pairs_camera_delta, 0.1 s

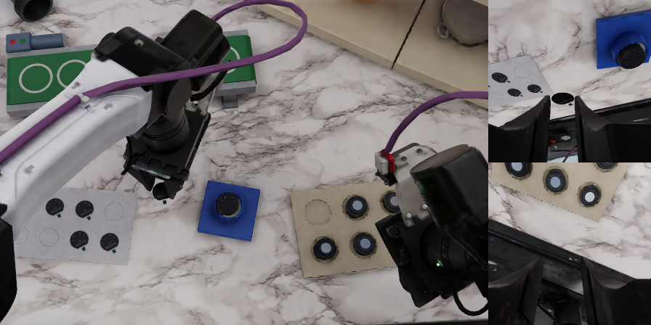R 210 125 742, -17 6 98, 87 -46 18, 43. L -103 25 807, 1 33 94, 94 32 -12, 23. Camera 853, 1 -35 -94

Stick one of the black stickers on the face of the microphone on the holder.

R: position x=+0 y=+0 z=+0 grip=+1 | L: position x=+38 y=+1 z=-5 rotation rx=-1.6 ry=+1.5 rz=+7.0 grip=-10
